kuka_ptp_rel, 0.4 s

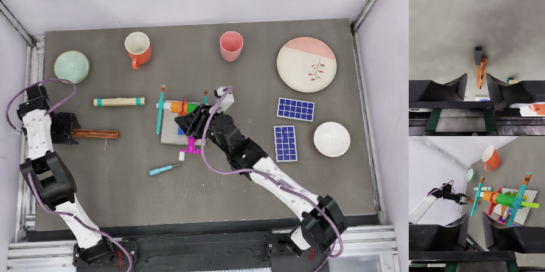R joints 40 90 69 1 1 51, 361 32 245, 71 60 -36, 19 -65 -73, 33. L joints 19 125 99 -65 1 -66, 389 406 37, -3 -2 -100, 100 -8 -2, 49. Camera -14 -11 1441, 26 -1 -97, -5 -100 0

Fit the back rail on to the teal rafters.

R: GRIP(33.1)
L: PTP_REL {A1 0.60, A2 -2.68, A3 -5.12, A4 5.20, A5 0.96, A6 0.70}
L: GRIP(49.7)
